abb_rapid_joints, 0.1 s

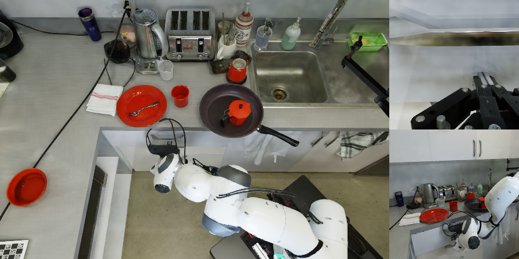R joints 38 69 -24 -83 -84 145 -33, 737 128 26, 69 -52 -49, -61 -80 -1, 1. Camera 205 344 1286, 37 -27 -89, -59 -81 0
MoveAbsJ [38.3,68.8,-23.8,-83.2,-83.9,145.5,-33.2], vmax, fine, tool0;
g_MoveTo 1.1;

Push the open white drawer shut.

MoveAbsJ [35.1,73.2,-24.4,-75.9,-83.7,145.2,-36.1], vmax, fine, tool0;
g_MoveTo 1.3;
